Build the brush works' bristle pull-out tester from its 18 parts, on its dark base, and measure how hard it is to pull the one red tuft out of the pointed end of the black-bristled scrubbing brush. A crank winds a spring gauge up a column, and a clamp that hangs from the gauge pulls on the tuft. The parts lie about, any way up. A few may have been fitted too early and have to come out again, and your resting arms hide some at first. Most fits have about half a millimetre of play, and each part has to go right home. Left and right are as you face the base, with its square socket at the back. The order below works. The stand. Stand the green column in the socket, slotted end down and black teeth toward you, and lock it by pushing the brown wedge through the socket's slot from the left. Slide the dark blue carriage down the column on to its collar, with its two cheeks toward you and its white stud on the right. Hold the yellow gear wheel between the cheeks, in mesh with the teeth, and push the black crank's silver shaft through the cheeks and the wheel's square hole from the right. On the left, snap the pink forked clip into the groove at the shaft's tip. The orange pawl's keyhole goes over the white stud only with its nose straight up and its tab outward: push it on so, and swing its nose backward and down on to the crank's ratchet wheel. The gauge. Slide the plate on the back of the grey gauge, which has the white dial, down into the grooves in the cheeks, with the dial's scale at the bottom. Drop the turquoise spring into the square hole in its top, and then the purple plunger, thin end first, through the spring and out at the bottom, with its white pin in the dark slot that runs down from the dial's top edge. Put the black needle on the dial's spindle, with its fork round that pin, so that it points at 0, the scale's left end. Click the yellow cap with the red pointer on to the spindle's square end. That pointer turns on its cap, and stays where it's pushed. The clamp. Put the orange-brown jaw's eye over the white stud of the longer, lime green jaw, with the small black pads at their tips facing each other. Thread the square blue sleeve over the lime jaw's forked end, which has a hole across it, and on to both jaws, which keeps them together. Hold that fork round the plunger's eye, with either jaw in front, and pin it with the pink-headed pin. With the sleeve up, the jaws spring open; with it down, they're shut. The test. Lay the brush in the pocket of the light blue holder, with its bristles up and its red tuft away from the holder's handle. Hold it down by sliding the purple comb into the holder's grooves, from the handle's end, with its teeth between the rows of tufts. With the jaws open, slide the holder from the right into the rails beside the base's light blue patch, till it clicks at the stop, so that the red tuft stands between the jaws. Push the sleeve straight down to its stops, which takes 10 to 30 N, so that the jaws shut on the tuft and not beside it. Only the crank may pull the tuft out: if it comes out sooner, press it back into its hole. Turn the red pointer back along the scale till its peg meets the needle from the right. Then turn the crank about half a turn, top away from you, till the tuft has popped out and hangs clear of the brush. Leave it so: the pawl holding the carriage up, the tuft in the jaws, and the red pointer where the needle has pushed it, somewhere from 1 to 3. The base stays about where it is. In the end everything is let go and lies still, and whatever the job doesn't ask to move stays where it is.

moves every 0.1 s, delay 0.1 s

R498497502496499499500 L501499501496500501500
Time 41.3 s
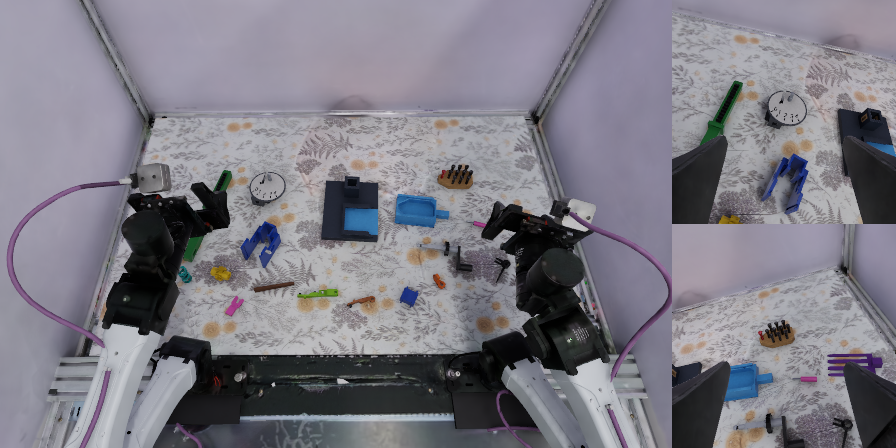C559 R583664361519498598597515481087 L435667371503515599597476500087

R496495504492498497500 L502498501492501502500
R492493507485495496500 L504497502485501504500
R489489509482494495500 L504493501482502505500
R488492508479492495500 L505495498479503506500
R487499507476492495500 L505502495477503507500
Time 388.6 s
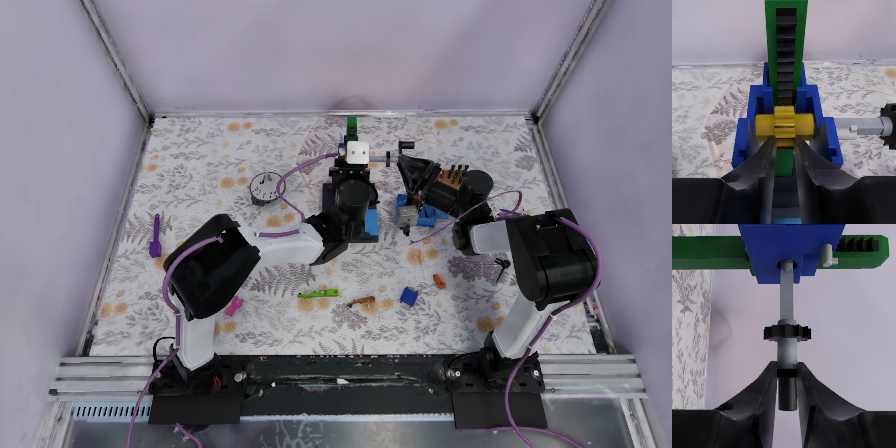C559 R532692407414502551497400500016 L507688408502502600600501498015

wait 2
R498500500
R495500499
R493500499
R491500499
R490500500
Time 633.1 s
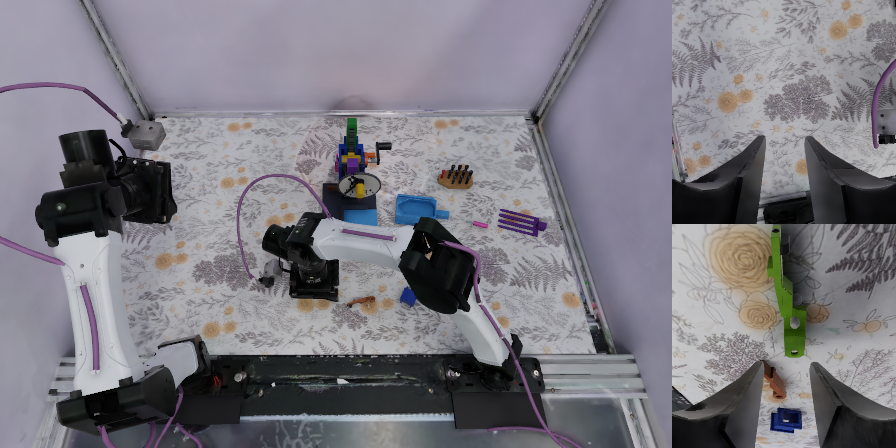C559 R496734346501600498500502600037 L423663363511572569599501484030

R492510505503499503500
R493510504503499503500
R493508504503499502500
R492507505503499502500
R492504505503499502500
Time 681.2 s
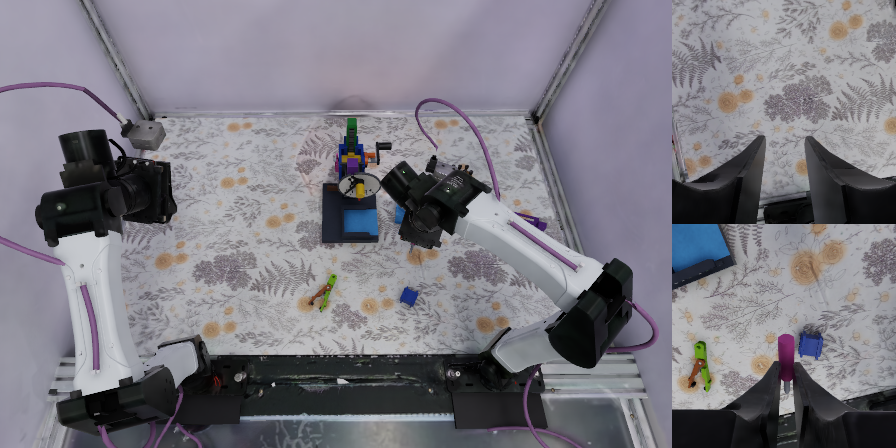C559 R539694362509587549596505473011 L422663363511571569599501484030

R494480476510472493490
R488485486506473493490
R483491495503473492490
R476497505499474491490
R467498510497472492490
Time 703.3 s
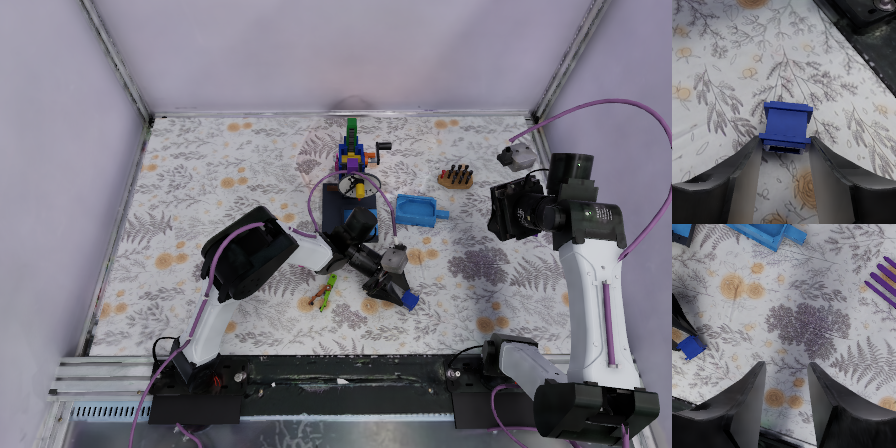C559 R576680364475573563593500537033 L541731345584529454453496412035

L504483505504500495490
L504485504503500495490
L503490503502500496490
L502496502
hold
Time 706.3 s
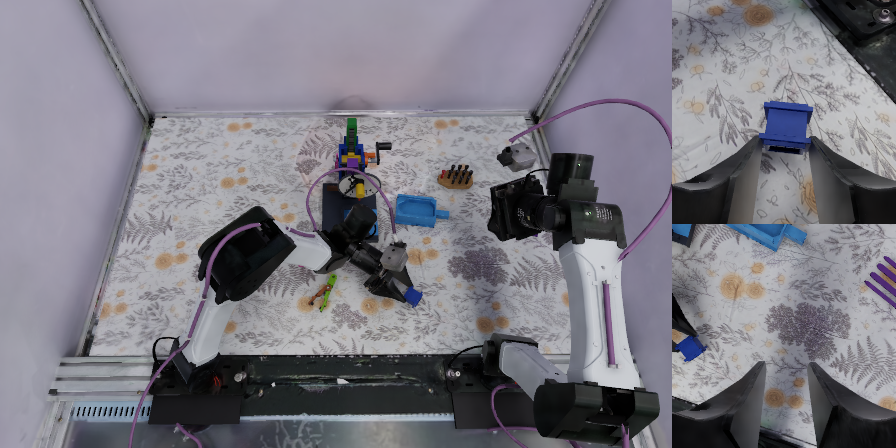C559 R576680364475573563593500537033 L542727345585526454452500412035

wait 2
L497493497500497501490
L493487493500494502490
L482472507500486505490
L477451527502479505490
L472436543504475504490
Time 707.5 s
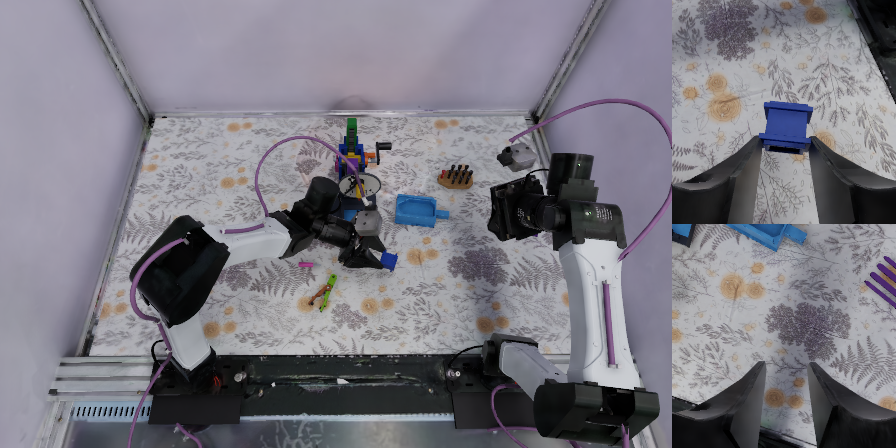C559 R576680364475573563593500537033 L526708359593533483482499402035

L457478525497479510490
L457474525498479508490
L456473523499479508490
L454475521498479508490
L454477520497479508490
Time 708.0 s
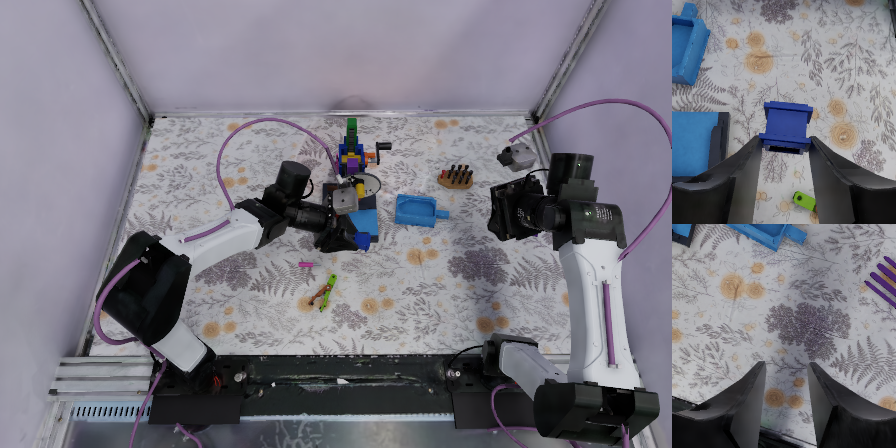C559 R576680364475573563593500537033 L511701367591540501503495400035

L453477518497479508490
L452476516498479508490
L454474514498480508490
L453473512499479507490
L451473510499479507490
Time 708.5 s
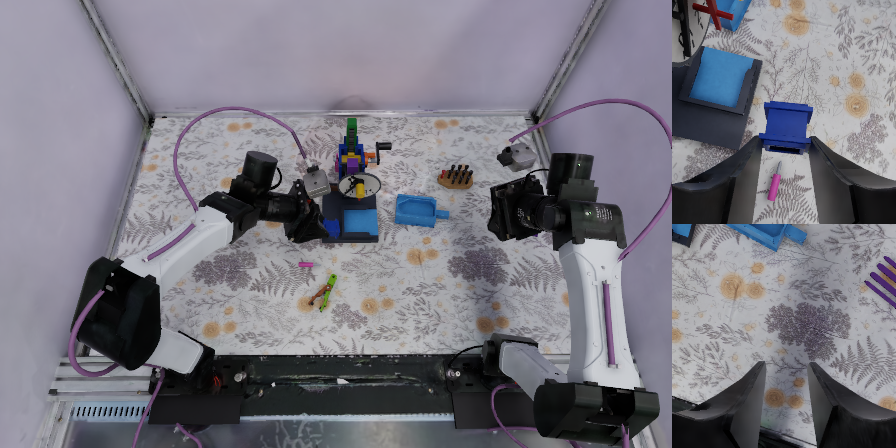C559 R576680364475573563593500537033 L495696372586548518525492404035

L454477508499480507490
L452478506498479508490
L452479504498478508490
L455481502498480507490
L453481500498479508490
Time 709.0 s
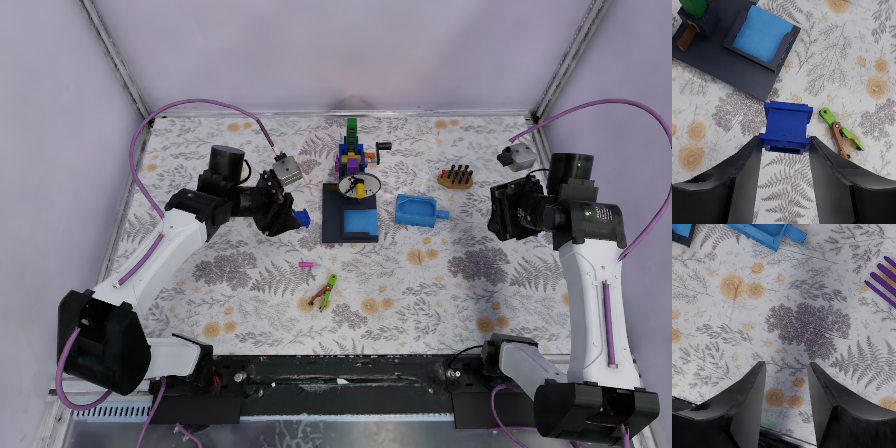C559 R576680364475573563593500537033 L478691374576555535546492411035

L451481499498478508490
L457483498498480507490
L454483496498479507490
L453483493497478508490
L459484494498480507490
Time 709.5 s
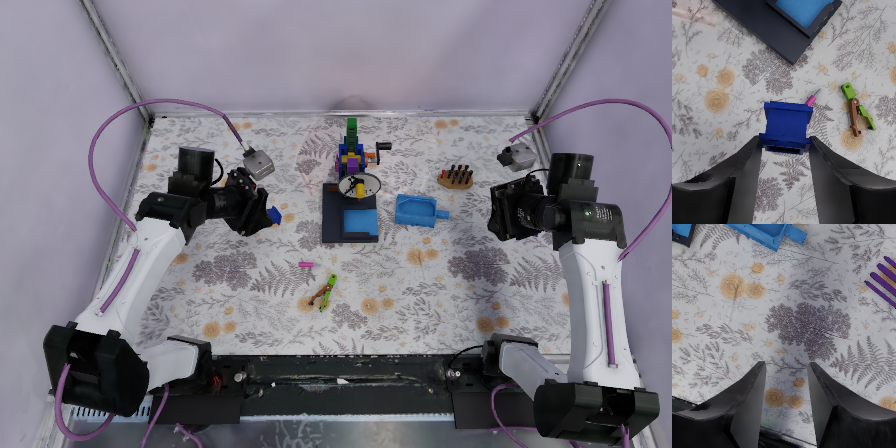C559 R576680364475573563593500537033 L463688373563562547564493423035

L457484491497478508490
L454485489497477508490
L460487490497480507490
L460486489498480507490
L464487488498481507490
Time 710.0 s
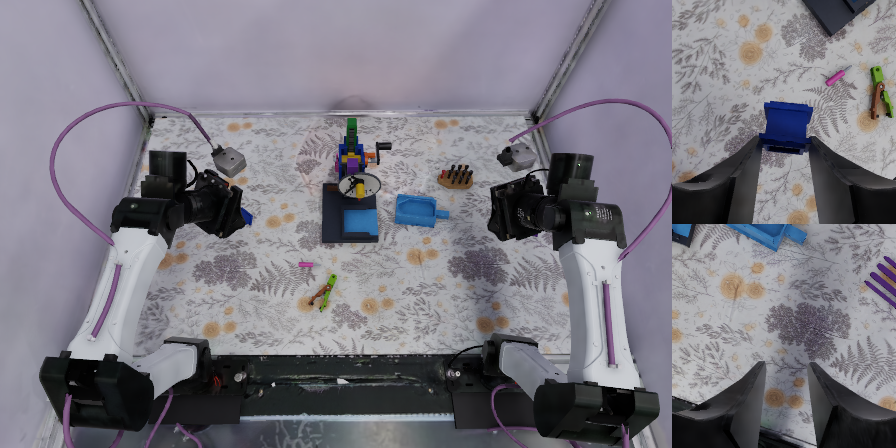C559 R576680364475573563593500537033 L449686370547568556579495439035

L464487488498481507490
L470487490499484506490
L474487490500486505490
L477488491500487505490
L478488492500488504490
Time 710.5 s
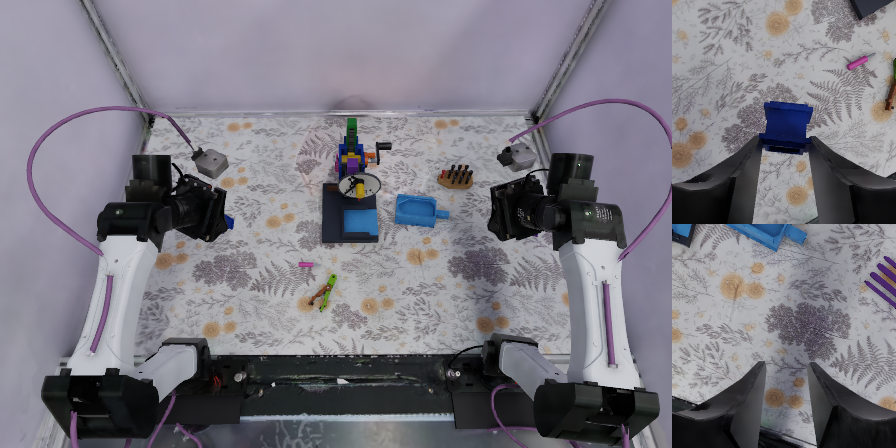C559 R576680364475573563593500537033 L441685367535572559588497452035

L479487493501489504490
L481487494501490504490
L482487493501490504490
L483487493501490504490
L483487493502490504490
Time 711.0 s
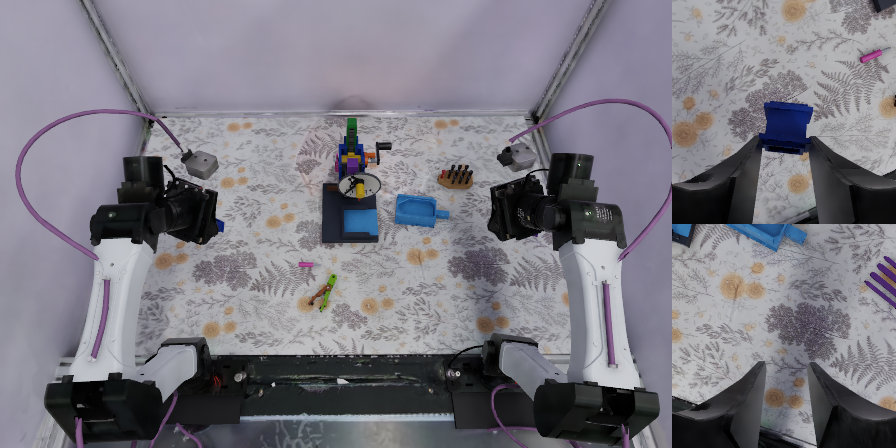C559 R576680364475573563593500537033 L436685365529575560591497459035

L485487495502491504490
L488487496502493503490
L490488497502494503490
L491488498502495502490
L491489498502495502490
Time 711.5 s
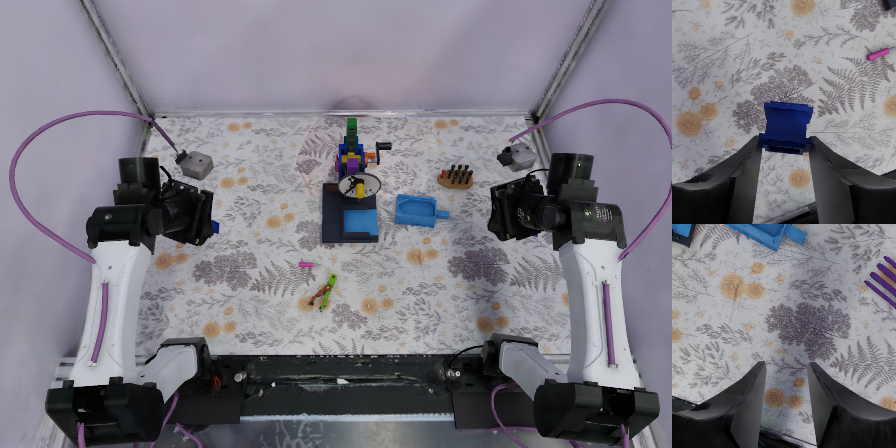C559 R576680364475573563593500537033 L434684364526575560593498462035

L491489498502495502490
L493490498503496502490
L496494498502497502490
L498497498
hold
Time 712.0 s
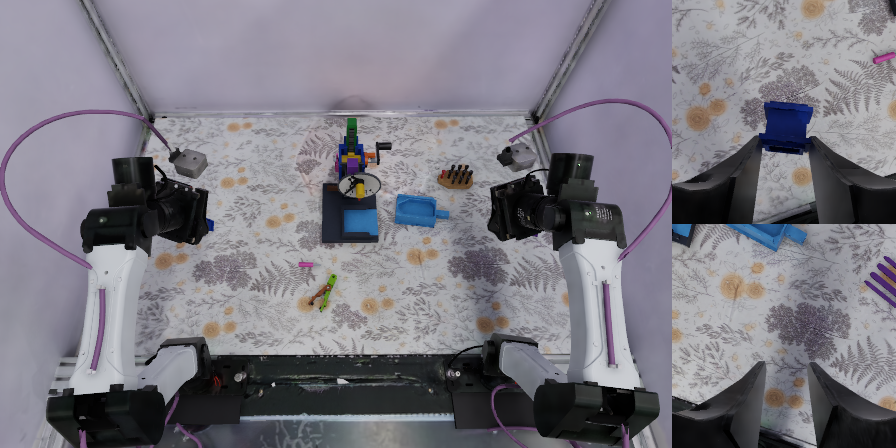C559 R576680364475573563593500537033 L432681364522574563594501466035

hold
hold
hold
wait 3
R496490499499501501519
R492480498497502503519
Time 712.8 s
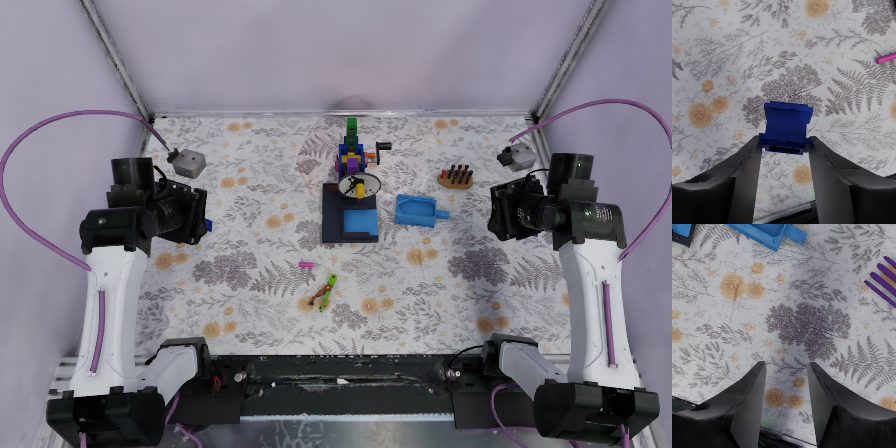C559 R576681364475573563593500537036 L432681363520575563595502467035

R482476495492504507513
R473474494489507510500
R466486489484510512500
R465497487480513513500
R465504487478515511500
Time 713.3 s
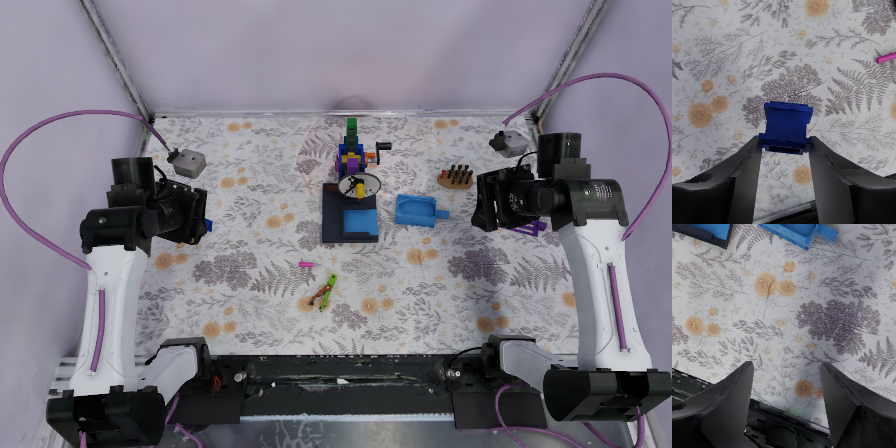C559 R567674363468577555593514535052 L432681363521575563595502467035

R466506488478517510500
R464507490479518508500
R463508491479519507500
R462510493480520505500
R462511495481520503500
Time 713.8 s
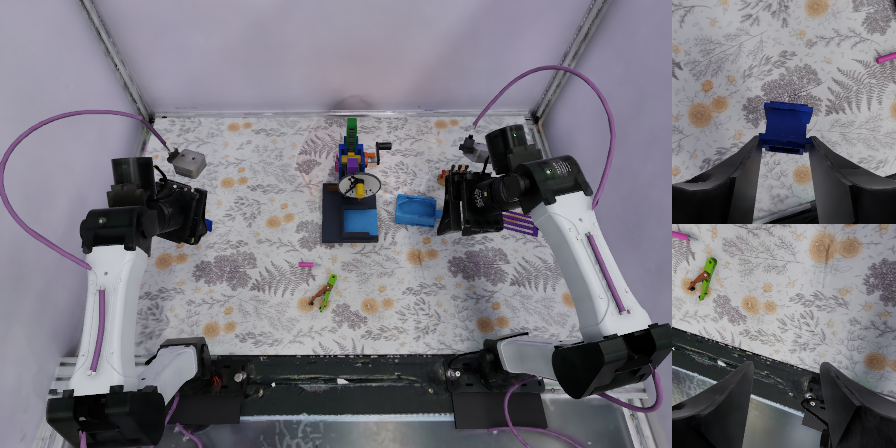C559 R552680359465587534594531516052 L432681363521575563595502467035

R473507497487517501500
R473507498488517500500
R471508499489517499500
R470509499490515498500
R467514499490515497500
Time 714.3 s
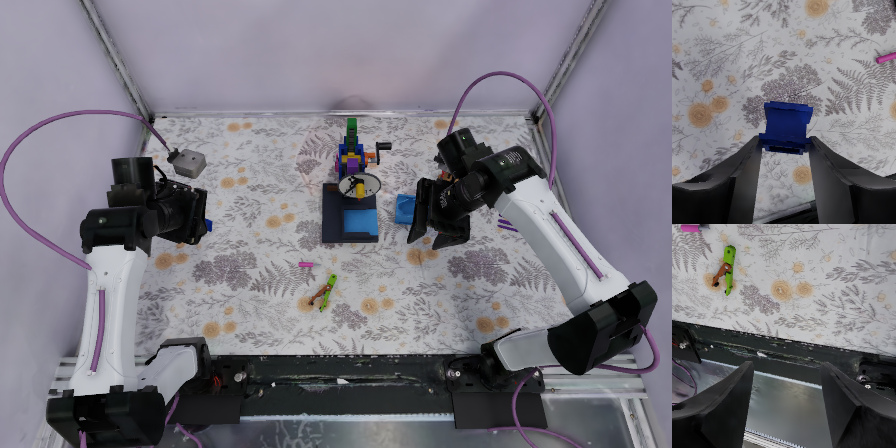C559 R539686356468593520594533495052 L432681363521575563595502467035

R467515500491516496500
R466515502493516496500
R464517502494516496500
R463518503496516496500
R464517503497515496500
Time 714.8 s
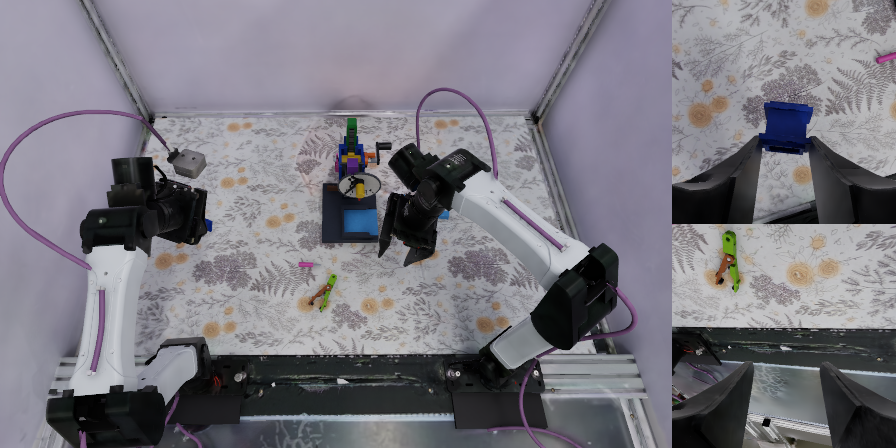C559 R526695352476597507594525478052 L432681363521575563595502467035

R463519502498515495500
R463521502498515494500
R465521502499514494500
R465522500500514494500
R466523500501514494500
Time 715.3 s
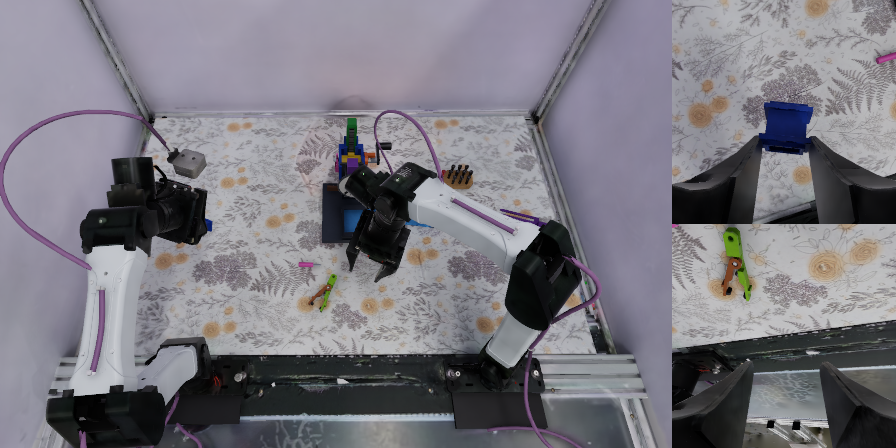C559 R513706348485599500592514465052 L432681363521575563595502467035

R467523499502513494500
R467525500502513494500
R469526501503513494500
R472525502503512494500
R478517504504510496500
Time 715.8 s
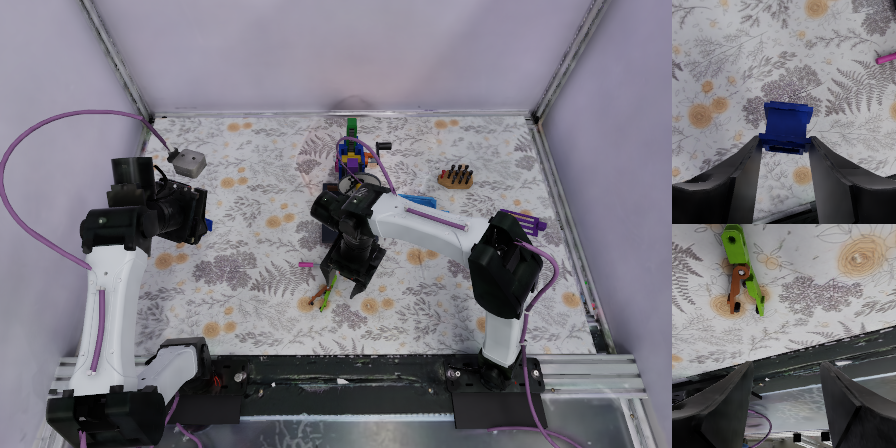C559 R502718344493600498589505454052 L432681363521575563595501467035

R482513507504509496500
R485510510505508497500
R486510511505506497500
R489511509504505496500
R490509508504504497500
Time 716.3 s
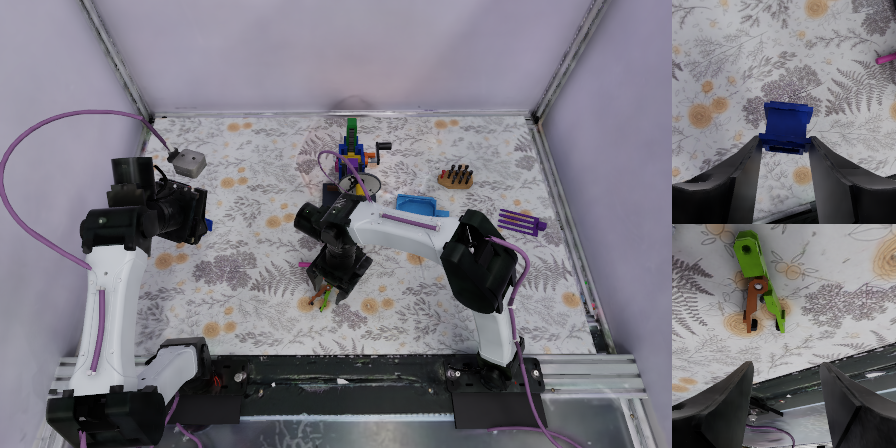C559 R496725344497600498585502447052 L432681363521575563595501467035

R493504507504503497500
R495501509505502498500
R496499512505502498500
R497500514505502498500
R497501515504502498500
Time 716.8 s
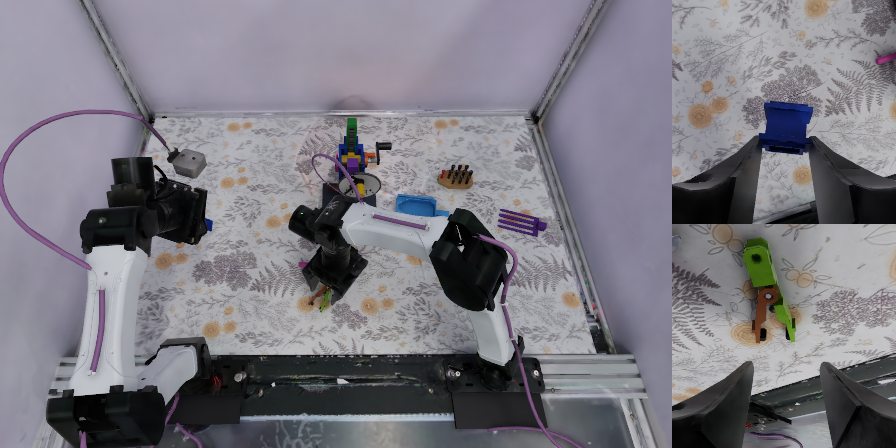C559 R493727345498600498584501445052 L432681363521575563595501467035

R499501513504501498500
R500500511504501498500
R501498510504501498500
R501498510504501498500
R501498510504501498500
R502498509504501498500
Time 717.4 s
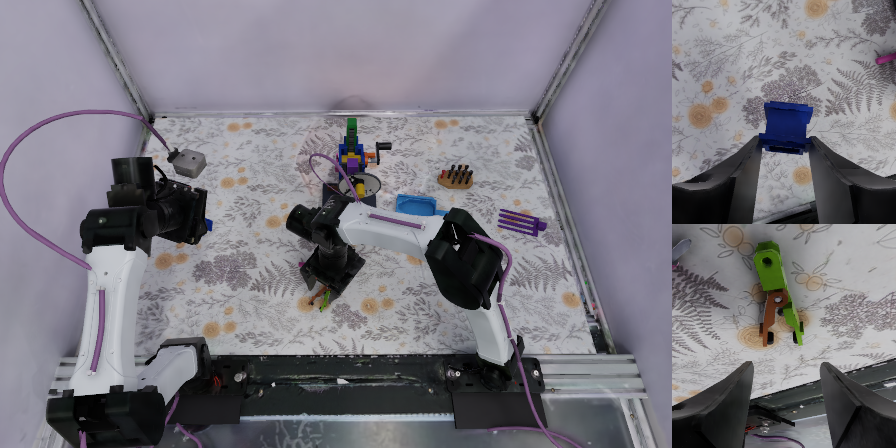C559 R492728346498600499584501445052 L432681363521575563595501467035

R502498508503501498500
R503499505
R503500502
R504501499
R503501497
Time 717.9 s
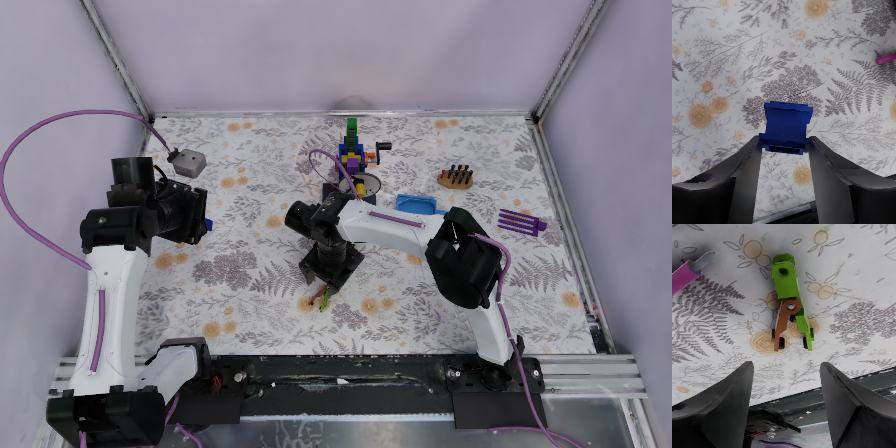C559 R492727349498600503583503445052 L432681363521575563595501467035

R503501497
R502501497
R501501498
hold
hold
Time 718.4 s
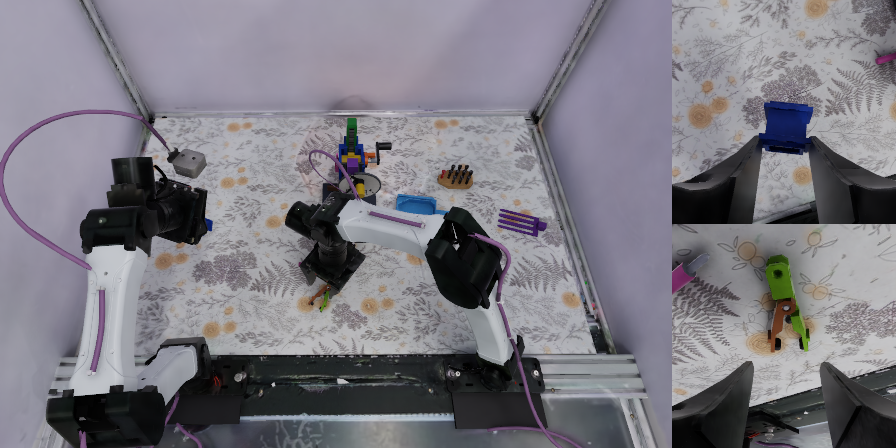C559 R493727349499600502583502445052 L432681363521575563595501467035

R501509498499500500494
R501516498499500500494
R501522498
R500521498
R497518500
R495514501
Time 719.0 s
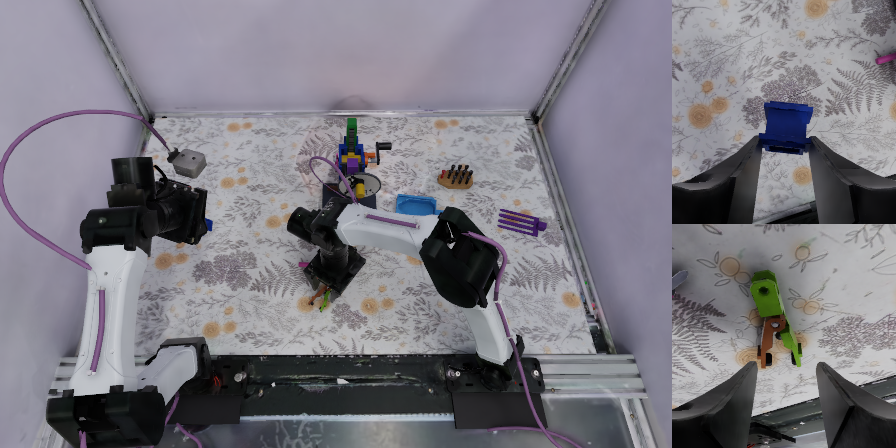C559 R494732348502600501583499444046 L432681363521575563595501467035

R495513502501500503500
R496514501
R497514500
R497513500
R497511500
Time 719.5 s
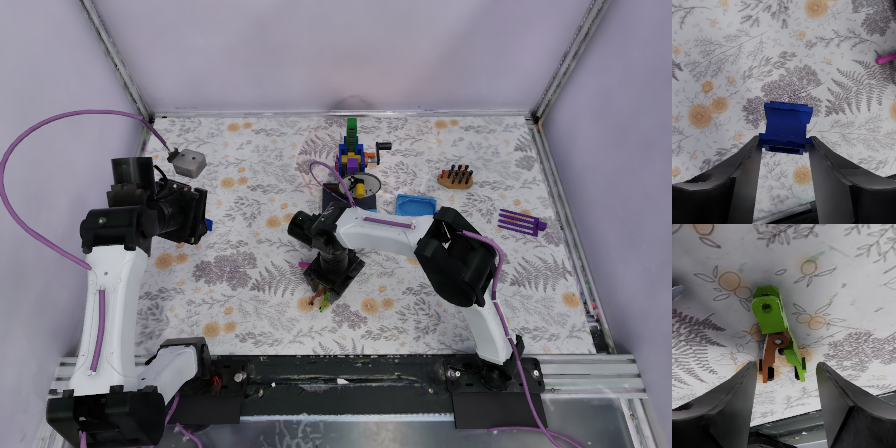C559 R494736348501600501583500444046 L432681363521575563595501467035

R497510501
R497507500
R498506500
R498505500
R498505499
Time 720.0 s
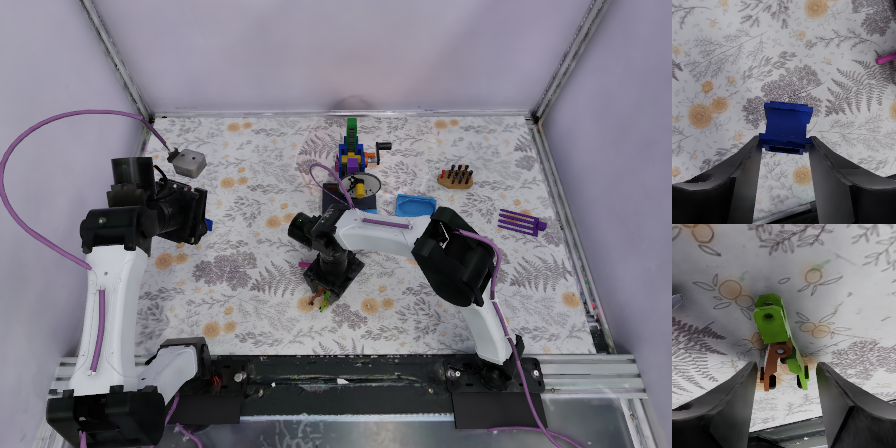C559 R493737348500600502583501444046 L432681363521575563595501467035

R498505499
R499504499
R499502499
hold
hold
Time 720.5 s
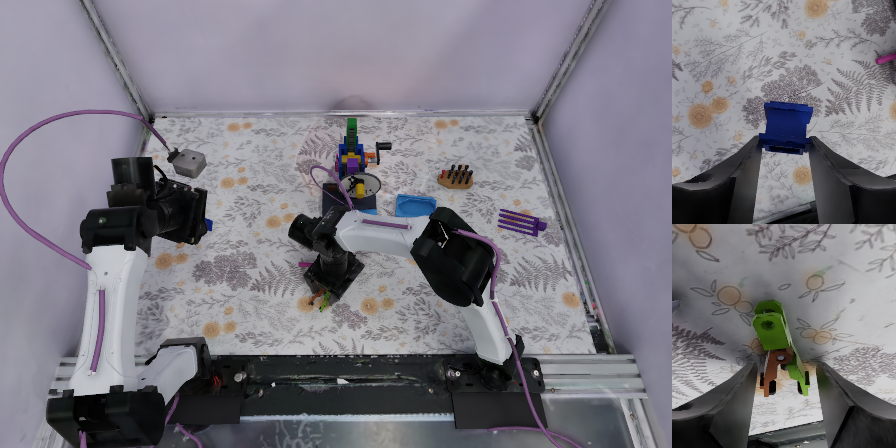C559 R493738348500600502583501444046 L432681363521575563595501467035

hold
hold
hold
R500500499500500500462
R500500499500500500462
R500499499500500500474
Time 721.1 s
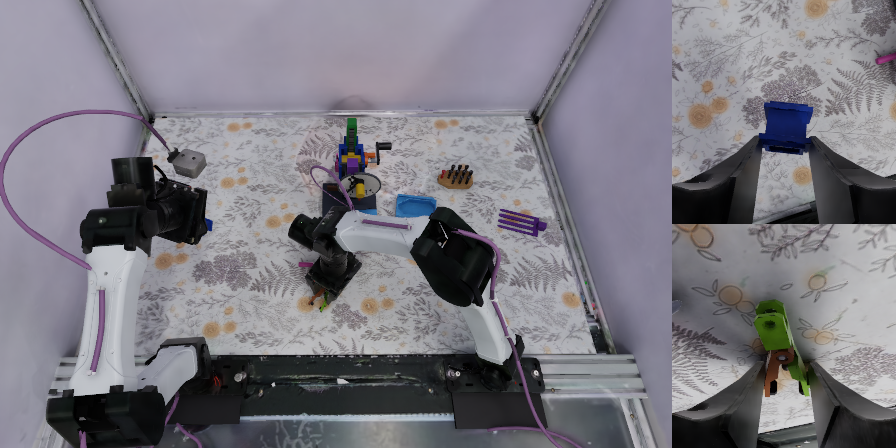C559 R493739348499600502583502444027 L432681363521575563595501467035

R500499500500500500491
R500499500500500500491
R500499500500500500491
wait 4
R500496499 L503498500497499497490
R500492499 L507496499495497494490
R500482499 L512497497491494489490
R500472499 L517498492488491484490
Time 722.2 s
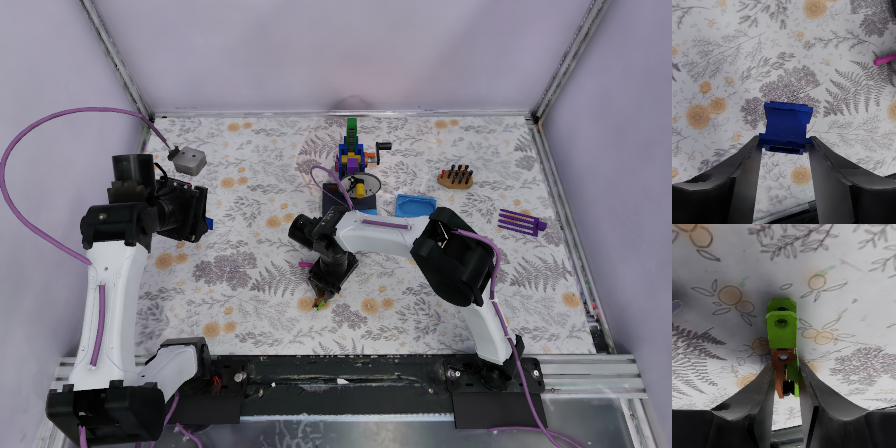C559 R493739348500600502583501444018 L432681364522575562595499468035

R498464499501495503490 L520501488484489481490
R493456501502490507490 L522503486482487480490
R492456500504483511490 L523502486481487479490
R491457499504477514490 L523502485480486479490
R491462499506474515490 L522500485480486480490
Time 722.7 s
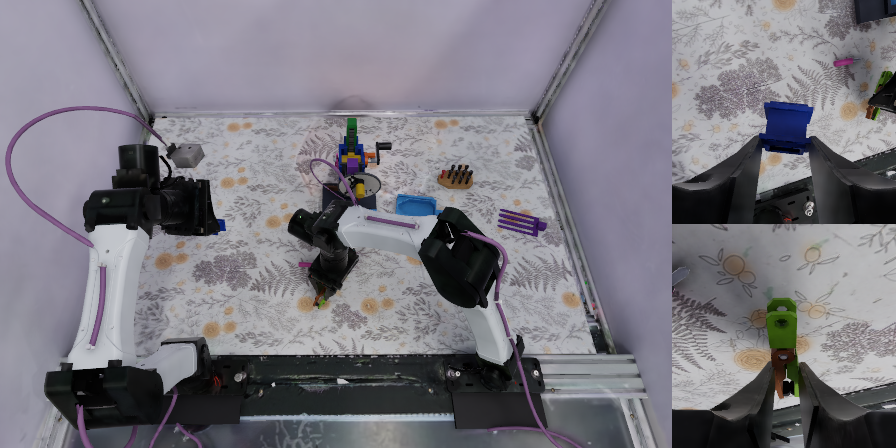C559 R493732347498600501587503450018 L438682363530579553595476481035

R491467500506473515490 L522500486479486480490
R492472501507472515490 L522499486479486481490
R493476502508472515490 L522498485478485481490
R493477503509472515490 L522497485477485482490
R492477504511472516490 L522496485477485483490
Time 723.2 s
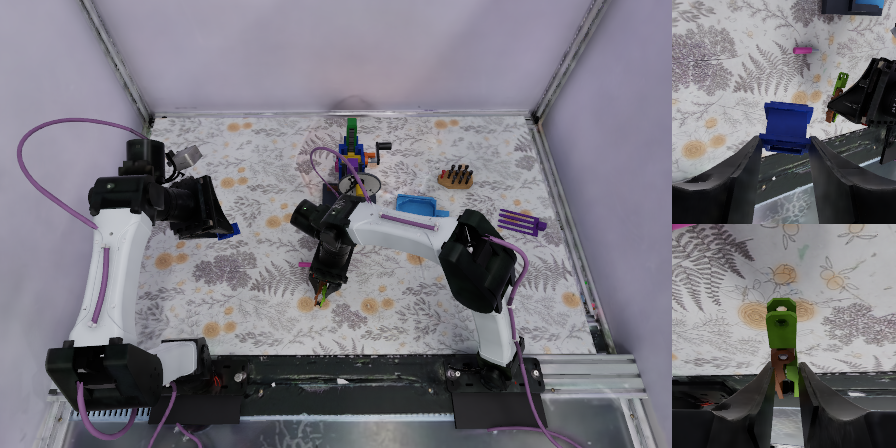C559 R492724345485599502596515477018 L444684361540582542589455504035

R491476505512472517490 L521496486477485483490
R491476505513472517490 L520496486476485484490
R490476506514472517490 L520495486476485484490
R490476508514472517490 L520494486475485485490
R490476508515473517490 L520493486475485485490
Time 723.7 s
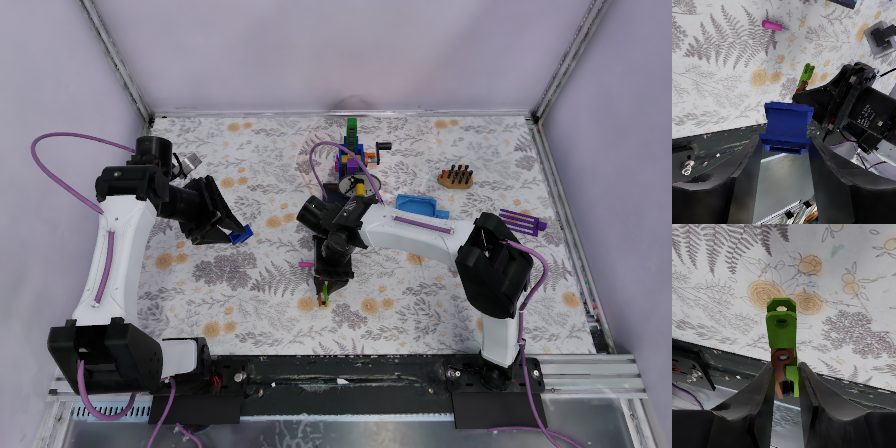C559 R491720345471596503596529508018 L451684359548582530577444530035

R490477508516473517490 L519492487474484486490
R490476508517473517490 L518492487474484486490
R488475509518473518490 L518492488473484487490
R488475510518473518490 L517492488473485487490
R488475511519474518490 L517491488472485488490
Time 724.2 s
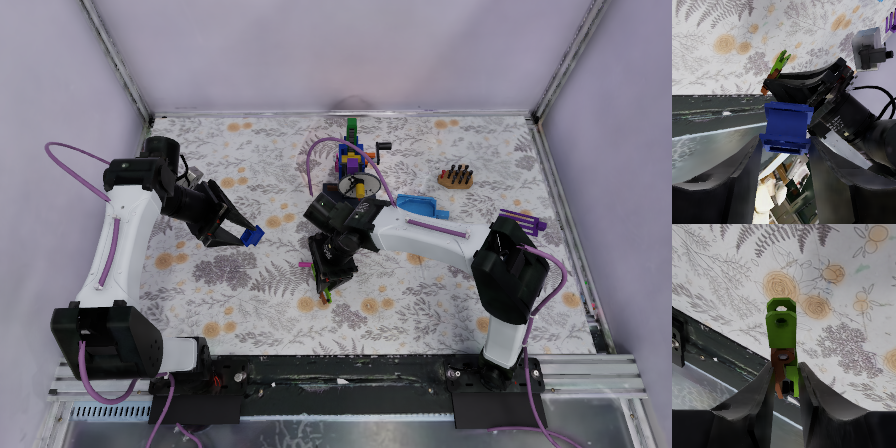C559 R490717344458591504585537538018 L456684357556581519562444556035

R488475511520474517490 L516491488472485489490
R487474510521474518490 L516490488471485489490
R487474511522475518490 L516490489471485490490
R487473511522475518490 L516490489470485490490
R487472512523475518490 L515491489470485491490
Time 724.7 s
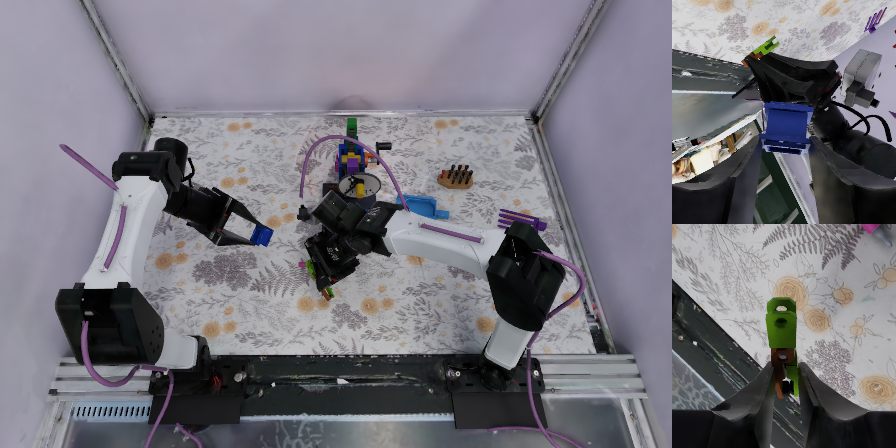C559 R490714345446584504566539564018 L461683356563578508545456578035

R486471512523475518490 L515490489470485491490
R486471512524476517490 L514491489469485492490
R486471512525476517490 L514491489468485492490
R486470512525477518490 L513493488467486493490
R486470511526477518490 L513493487467486493490
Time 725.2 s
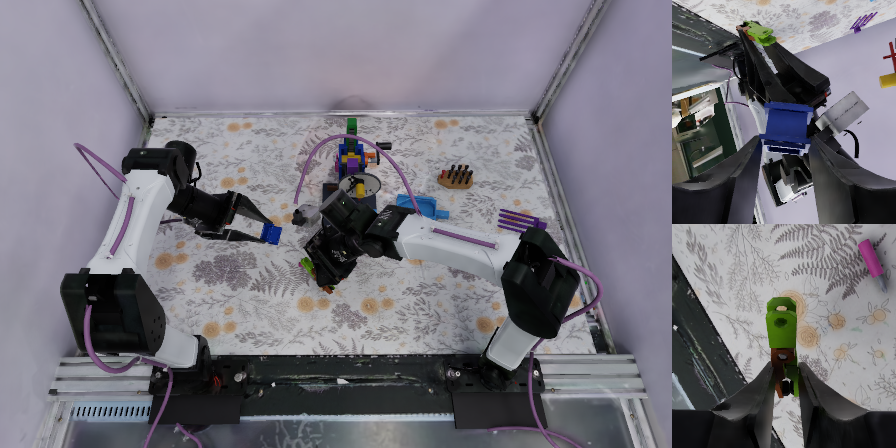C559 R489711346436577504543531585018 L466682355569573498528476593035

R486469512526478518490 L513495484469488495490
R486467512527478518490 L512496481471490496490
R486468511524481516490 L510501482476493497490
R487470510521484515490 L508504484480495497490
R487472509519487514490 L508506486484496498490
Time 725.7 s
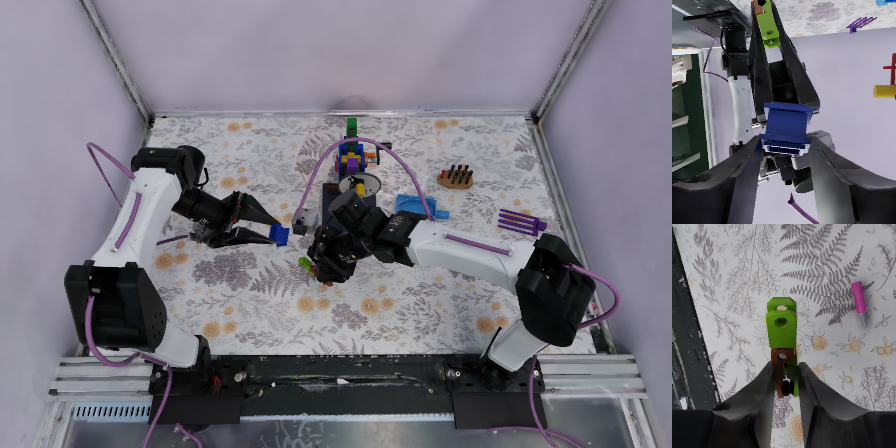C559 R489707346427569504520516597018 L469681353572568490518496598035

R488475508515490512490 L506505488487497498490
R489475508514491511490 L507505490490498498490
R489474508513491511490 L506505491491498498490
R489474507512493511490 L505504491492498498490
R490475507510494511490 L504502491492498498490
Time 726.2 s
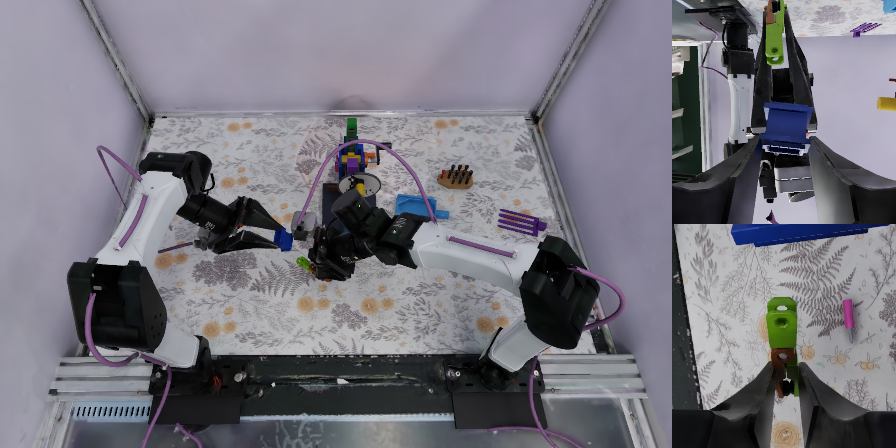C559 R488706347424565504511507599018 L471684352573567487517501599035

R491477506508496510490 L502500492492498498490
R491478506507496509490 L502498491492498498490
R491479506507497509490 L502498490492498499490
R491479506507497509490 L502498490492498499490
R492480505506497508490 L501498491493499499490
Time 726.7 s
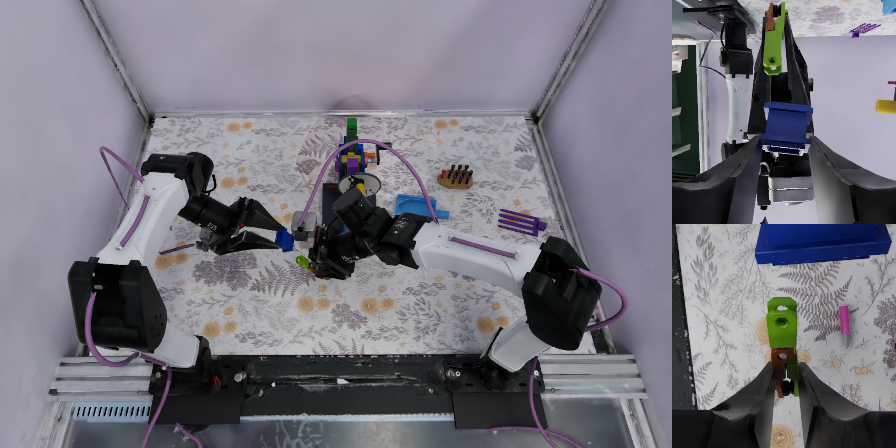C559 R487705347422563504508504600018 L472684352573567487516502599035

R494485504505498506490 L500498492494499499490
R496493502502499503490 L500498493496499499490
R497498501 L500499495
L499499498
L499498500
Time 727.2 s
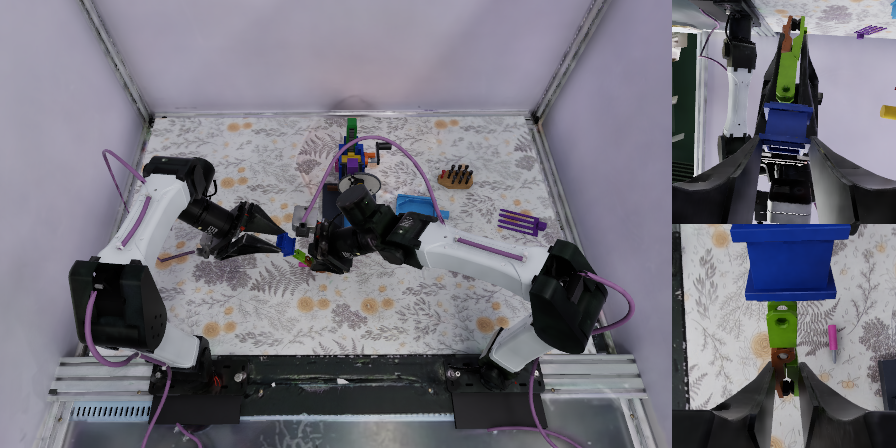C559 R485700348418557505506500600018 L472685350574565483515509599035

L499498500
hold
hold
hold
hold
